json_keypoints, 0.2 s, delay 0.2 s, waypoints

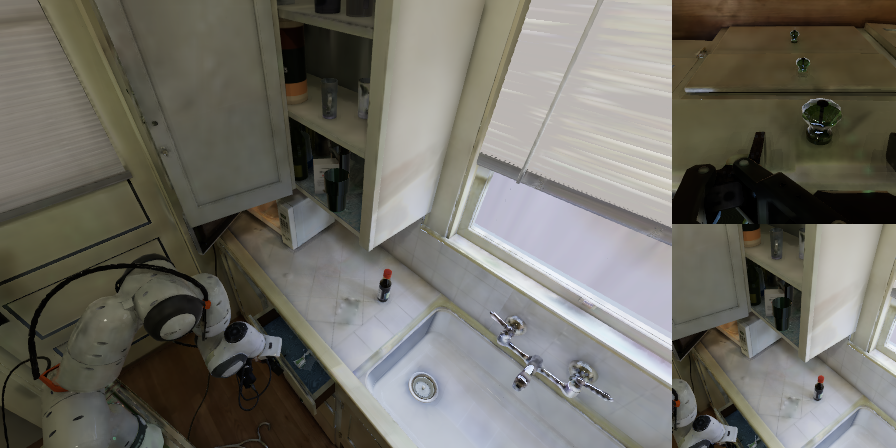R 441 -136 -122, 25 -7 -96, 31 95 1, 88. Camera 97 -627 1074, 64 39 -66, 52 -85 0
{"arm": {"points": [410.4, -127.7, -6.4, 424.2, -187.5, -122.7, 457.6, -84.8, -121.5]}}

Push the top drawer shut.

{"arm": {"points": [480.5, -149.4, -13.7, 513.2, -217.4, -121.4, 547.5, -115.3, -121.7]}}
